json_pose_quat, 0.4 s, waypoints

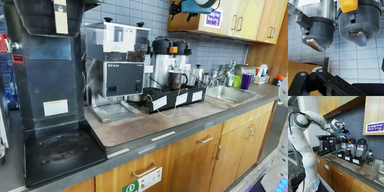R 626 -118 494, 72 -39 -57, 48 88 0, 86. Camera -32 623 345, 75 -60 -29, -61 -79 6
{"arm": {"position": [0.626, -0.118, 0.494], "rotation": [0.447, 0.217, 0.860, -0.115], "gripper": 0.086}}

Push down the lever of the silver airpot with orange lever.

{"arm": {"position": [0.629, -0.119, 0.493]}}
